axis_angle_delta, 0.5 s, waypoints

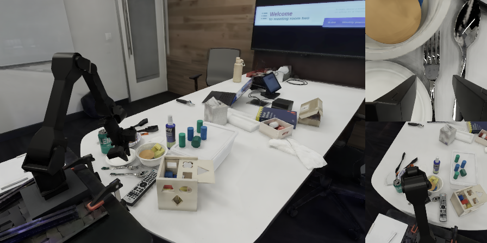R 314 137 68, 20 -22 -95, -72 -69 1, 36. Camera -63 -586 617, 64 63 -44, 70 -72 -1

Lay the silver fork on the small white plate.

position: 1.4 -1.4 -5.7; rotation: 0.37 -0.68 -0.63 0.3; gripper: 3.8
